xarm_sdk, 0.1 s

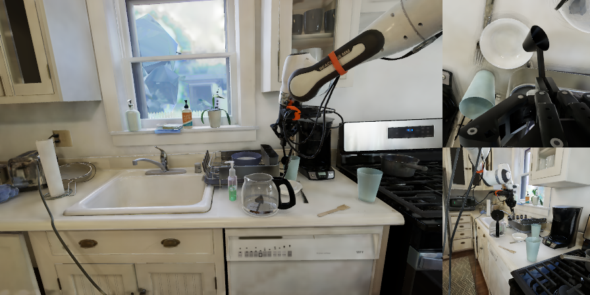R 695 21 254, 26 -10 -96, 37 93 0, 7. Camera 49 677 453, 85 -47 -23, -49 -87 -4
arm.set_servo_cartesian([695.0, 20.8, 253.7, 179.7, 16.0, 158.3])
arm.set_gripper_position(68)

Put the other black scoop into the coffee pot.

arm.set_servo_cartesian([720.7, 50.5, 255.6, 180.2, 15.0, 151.6])
arm.set_gripper_position(0)
